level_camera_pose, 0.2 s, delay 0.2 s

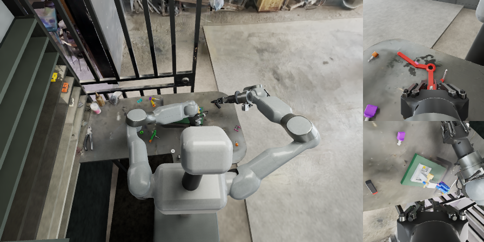R 207 1079 751, -70 64 31, -70 -54 -46, 20. L 151 1252 516, 36 75 -55, -85 2 -53, 22. Camera 1283, 0 87 49, 100 0 0
R552770438430564531430446454020 L538813379536575445415502447022

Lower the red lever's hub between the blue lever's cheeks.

L539817376536575445415502447021
